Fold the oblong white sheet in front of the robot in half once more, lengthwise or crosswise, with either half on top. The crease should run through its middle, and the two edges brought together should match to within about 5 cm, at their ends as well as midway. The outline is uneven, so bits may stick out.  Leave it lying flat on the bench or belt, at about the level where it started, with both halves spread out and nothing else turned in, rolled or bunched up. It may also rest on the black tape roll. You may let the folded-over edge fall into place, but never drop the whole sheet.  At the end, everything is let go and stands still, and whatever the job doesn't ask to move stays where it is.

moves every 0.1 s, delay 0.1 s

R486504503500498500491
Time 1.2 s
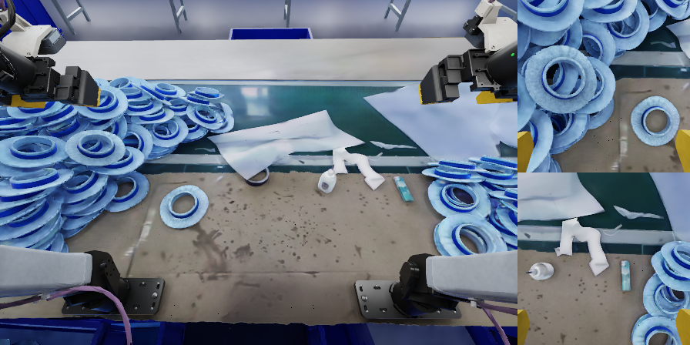C553 R587566340499588548600501501093 L410567341500588547600500501093

R471507507500495500491
R460510510500493500495
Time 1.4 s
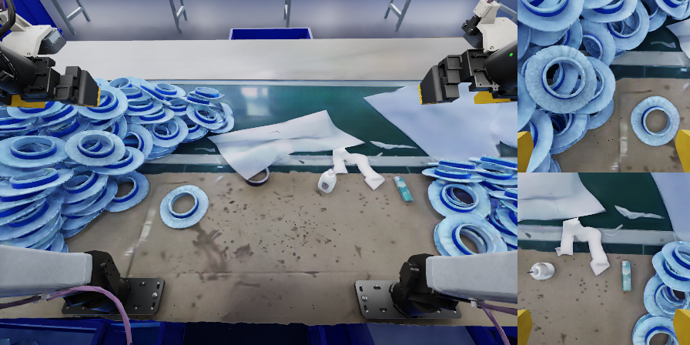C553 R585566341498588548600501503087 L410567341500588547600500501093

R472506508502496500500
R475504510503499500490
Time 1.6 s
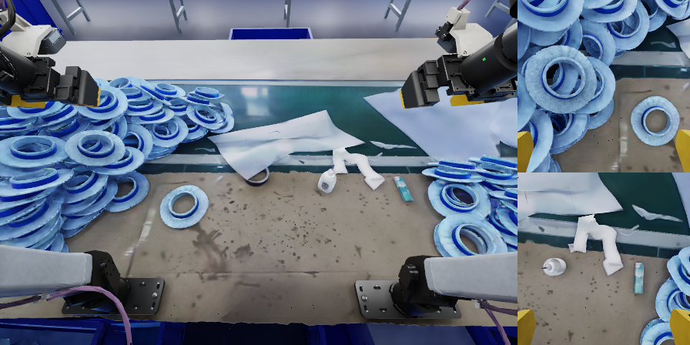C553 R577569342494589546599502510085 L410567341500588547600500501093

R472505511503499499490
R462506513503496499495
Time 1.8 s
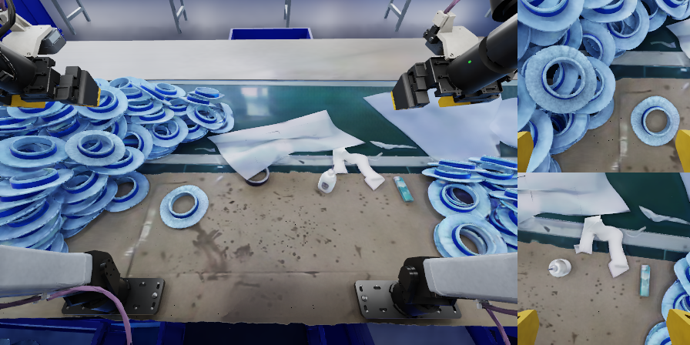C553 R574570342493589546599502512078 L410567341500588547600500501093

R473505511503498500500
R475507513502499500491
